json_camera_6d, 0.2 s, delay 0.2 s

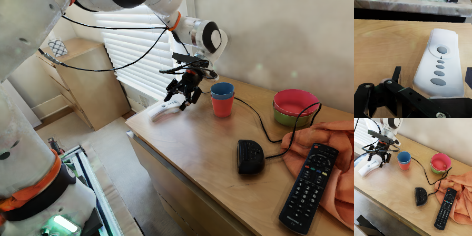R -17 -45 747, -56 82 -11, -67 -37 65, 88. Camera 441, -18 -77 -61
{"arm": {"position": [-0.017, -0.045, 0.747], "rotation": [-0.492, -0.434, -0.755, -0.670, -0.365, 0.646], "gripper": 0.088}}

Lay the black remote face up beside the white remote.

{"arm": {"position": [-0.021, -0.063, 0.732], "rotation": [-0.492, -0.436, -0.754, -0.668, -0.366, 0.648], "gripper": 0.088}}
